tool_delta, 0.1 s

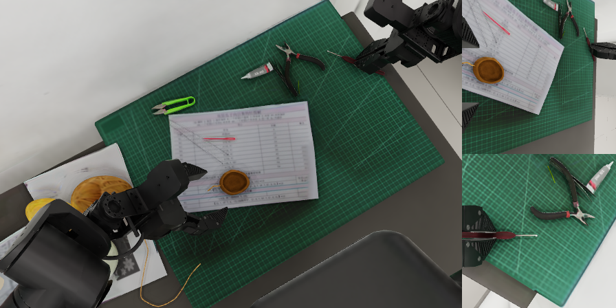R 286 885 426, -31 94 15, 41 -1 91, 8. L -36 815 129, 56 77 31, 49 -1 -87, 73. Camera 909, 0 97 24, 100 0 0

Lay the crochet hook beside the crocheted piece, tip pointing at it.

R501498495500500500492 L489498466501500501501
